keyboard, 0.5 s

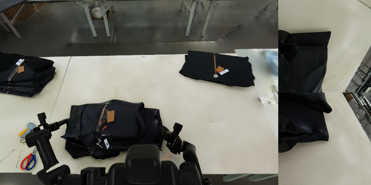R 143 1202 507, -28 57 77, 88 47 -2, 10. L -606 1190 569, 38 62 69, 89 -46 -7, 10. Camera 1277, -2 82 57, 100 3 0

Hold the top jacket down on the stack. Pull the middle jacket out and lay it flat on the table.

R> d105 r2 s7 x10 L> a6 r3 s2 e1 x10
